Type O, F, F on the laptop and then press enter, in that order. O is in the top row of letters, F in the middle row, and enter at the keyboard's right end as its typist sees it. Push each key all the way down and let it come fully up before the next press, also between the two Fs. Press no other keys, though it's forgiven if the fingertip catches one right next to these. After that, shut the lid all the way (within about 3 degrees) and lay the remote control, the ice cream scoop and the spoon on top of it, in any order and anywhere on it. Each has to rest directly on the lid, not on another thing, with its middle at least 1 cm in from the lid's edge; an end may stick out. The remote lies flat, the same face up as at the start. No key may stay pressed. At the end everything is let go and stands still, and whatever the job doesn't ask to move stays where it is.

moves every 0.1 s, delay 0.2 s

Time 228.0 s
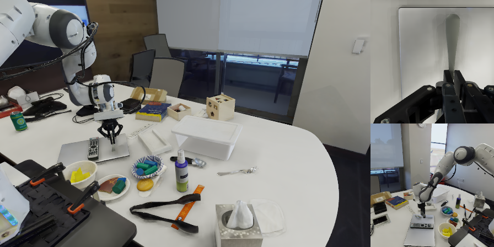C528 R403654489505597478405497468009e403506418

R503505506502499498491
R503504505502499498491
R502504503502499498491
R502504502502499498491
R501504502
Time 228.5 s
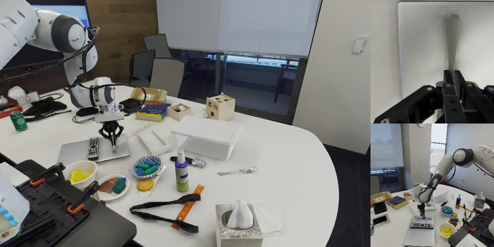C528 R403655490505598478405498468009e402508419

R500503500
hold
hold
hold
hold
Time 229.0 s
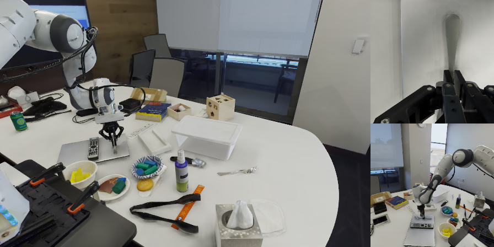C528 R403656491507598480406500467009e401509419

R499499499
R499499499
R499499499
R499499499
R499499499
R499498499500500501540
R499498499500500501540
R499498499500500501540
R499497499500500501540
R499487499500500501531
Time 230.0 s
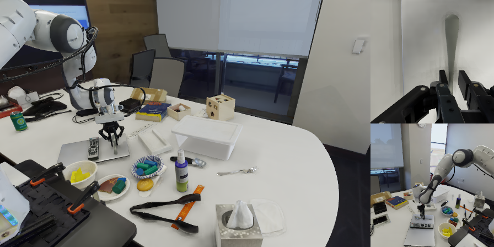C528 R404656491507598480406500467026e401508419

R499477499500500501522
R504462497500498500513
R508450494500497500500
R521452487500492500500
R532457480500488500500
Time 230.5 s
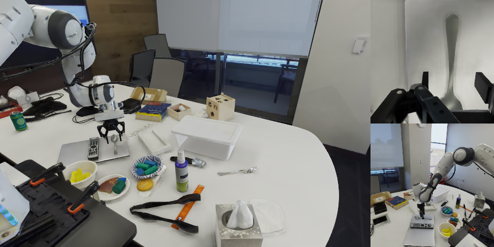C528 R405650492508598482406501467062e402503417

R552472471502481500500
R568484466504476500500
R580494463506471500500
R587498462507469500500
R588498463508468500500
